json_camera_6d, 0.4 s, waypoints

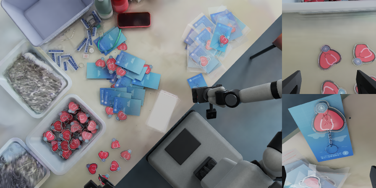R 294 -11 1439, -4 -15 99, -99 14 -2, 89. L -202 386 1372, -48 -44 76, 73 -69 6, 60. Camera 1536, 0 -7 -100
{"right": {"position": [0.294, -0.011, 1.439], "rotation": [0.135, 0.979, 0.152, -0.990, 0.140, -0.022], "gripper": 0.089}, "left": {"position": [-0.202, 0.386, 1.372], "rotation": [-0.496, -0.581, -0.645, 0.726, -0.685, 0.059], "gripper": 0.060}}

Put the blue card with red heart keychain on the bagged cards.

{"right": {"position": [0.298, -0.019, 1.506], "rotation": [0.398, 0.895, 0.203, -0.910, 0.413, -0.035], "gripper": 0.089}, "left": {"position": [-0.202, 0.386, 1.372], "rotation": [-0.496, -0.581, -0.645, 0.726, -0.685, 0.060], "gripper": 0.061}}
